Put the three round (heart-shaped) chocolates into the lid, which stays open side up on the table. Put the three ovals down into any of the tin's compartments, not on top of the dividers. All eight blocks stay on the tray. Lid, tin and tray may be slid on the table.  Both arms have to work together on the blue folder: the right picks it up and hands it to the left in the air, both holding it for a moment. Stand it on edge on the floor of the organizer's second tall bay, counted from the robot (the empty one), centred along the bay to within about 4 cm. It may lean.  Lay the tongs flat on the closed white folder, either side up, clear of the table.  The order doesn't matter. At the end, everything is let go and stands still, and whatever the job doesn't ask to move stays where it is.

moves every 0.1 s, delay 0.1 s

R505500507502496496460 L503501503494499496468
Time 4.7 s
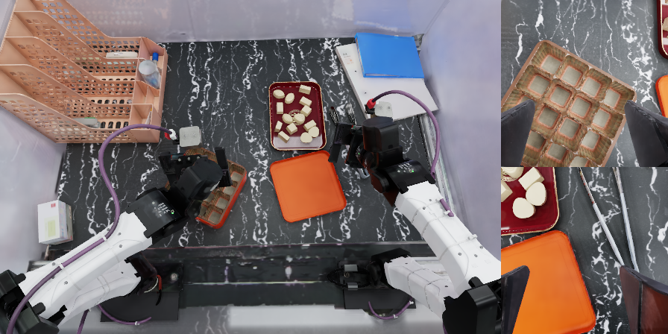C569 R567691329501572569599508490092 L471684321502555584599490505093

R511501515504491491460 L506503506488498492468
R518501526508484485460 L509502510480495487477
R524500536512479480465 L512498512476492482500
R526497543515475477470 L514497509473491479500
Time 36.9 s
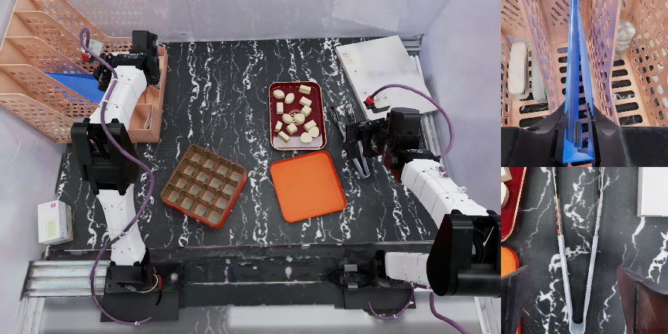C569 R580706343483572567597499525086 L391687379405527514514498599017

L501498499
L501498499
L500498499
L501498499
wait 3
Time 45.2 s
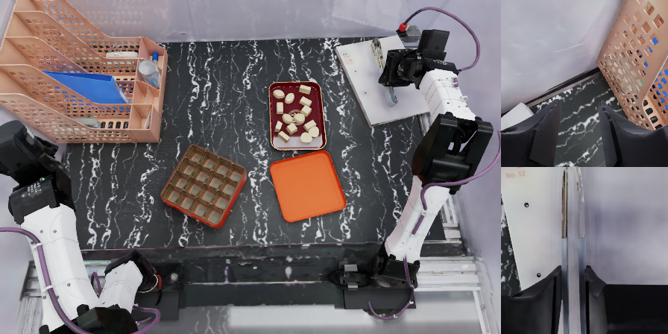C569 R606707398489575566599506511020 L372661317421540546545488588039

R510509510
R508509509504500500500
R508503511506500499500
R508500512508500499500
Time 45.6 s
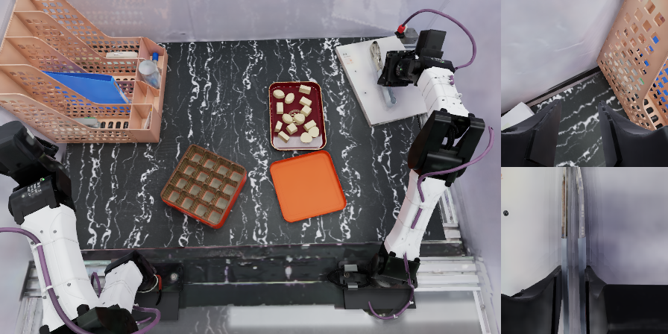C569 R607714399488577562599507510020 L372662317421540546545488588039

R508499511507500498500
R508500510507500498500
R508497509506501498500
R508496509506501498500
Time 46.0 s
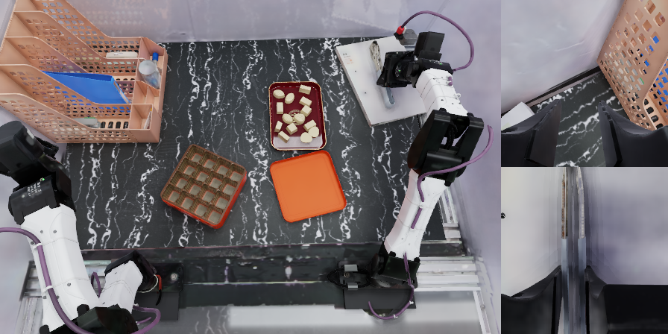C569 R608715400488576563599507511020 L372662317421540546545488588039

R508496508506501499500
R508496508505501499500
R508496507505501499500
R507496506504501499500
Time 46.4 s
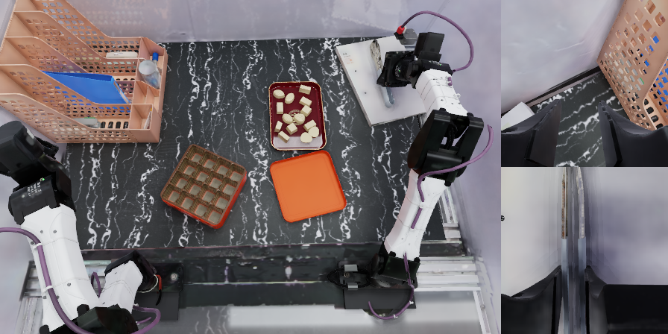C569 R608715401488575565599507511020 L372662317421540546545488588039

R507496505504501499500
R505496504
R503496503
R501496502
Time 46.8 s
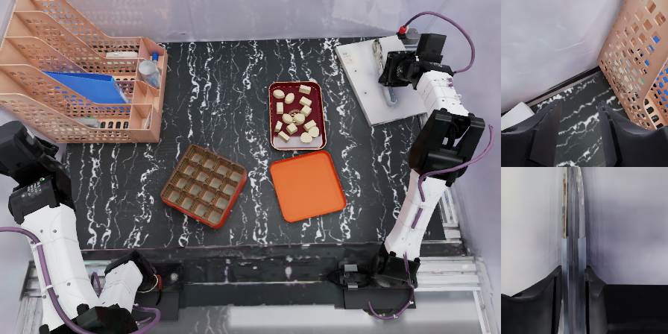C569 R609715402489574567599506510019 L372662317421541546545488588040

R499497501
R499497501
R499497501
R499497500
R499497500
R499497500
R499497500
R499497500
R499497500
R499497500
R500497500
R500497500
R500497500
R500497500
R500497500
R500497500
R500497500500500500540
R500497500500500500540
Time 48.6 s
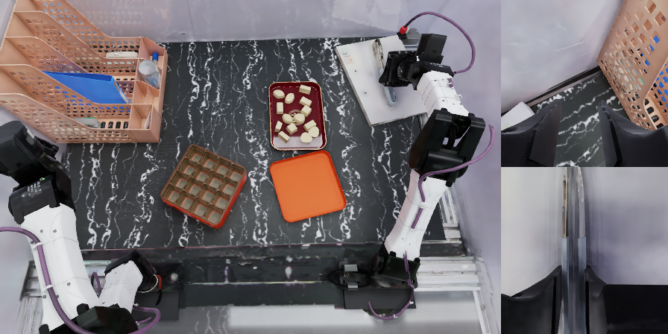C569 R610715402489573567599506510025 L372662317421541546545488588040

R501498500500500500535
R500498500500500500509
R500498500500500500505
R500498500
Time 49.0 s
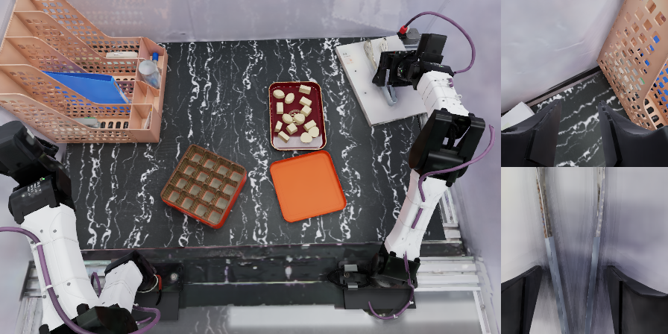C569 R610715402489573567599506510065 L372662317421541546545488588040

R500498500
R500498500
R500498500
R500498500
R500498500
hold
R500485497
R501472494
R502459491
R503450491
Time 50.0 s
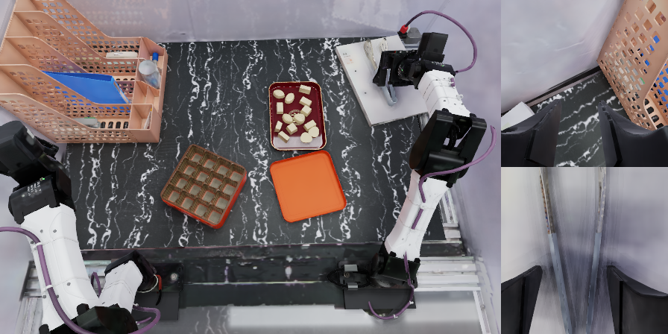C569 R609713401489574566599506510066 L372662317421541546545488588040

R504447491
R505450489
R496461482498502500500
R486471475495504500500
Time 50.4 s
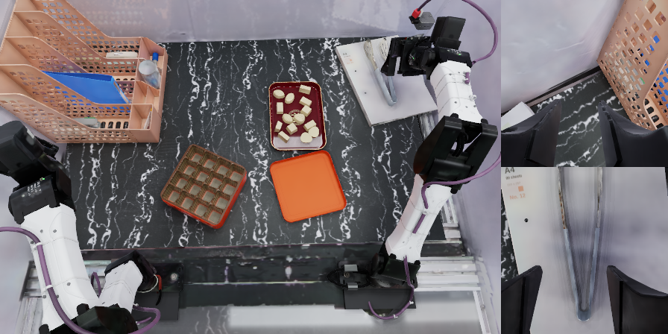C569 R610696399490572569599505510066 L372662317421541546545488588040

R468488467492510500500
R453505460490515500500
R439520457488518501500
R436523462489520500500
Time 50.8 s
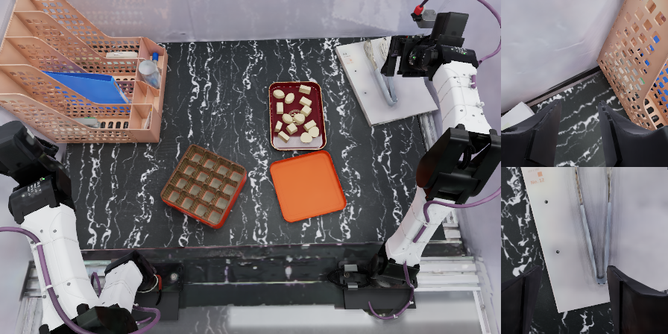C569 R601688388495575565600505502066 L372662317421541546545488588040

R444521466491523499500
R451519467492525498500
R453519465493527498500
R452519463492527498500
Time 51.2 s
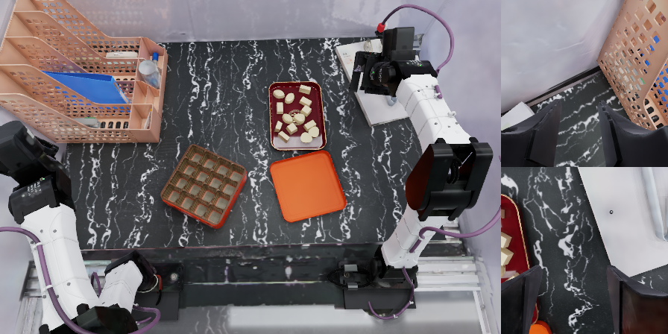C569 R579691376503581558599504488066 L372662317421541546545488588040

R452521459490527498500
R452523456489527497500
R458527455489526497500
R463530455489524496500
